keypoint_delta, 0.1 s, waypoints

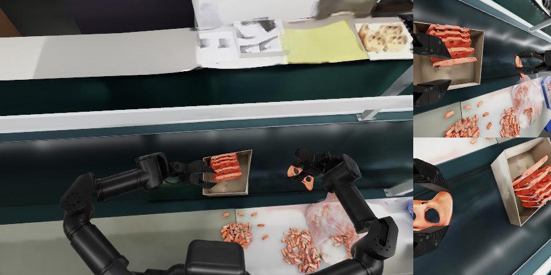R 435 1181 424, -34 93 11, 42 4 91, 68. L 44 1124 374, 69 72 12, 1 16 -99, 43. Camera 1287, 1 89 46, 100 -1 0

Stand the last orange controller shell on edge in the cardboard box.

R480490474489489509449484485 L485501502509489481521486489
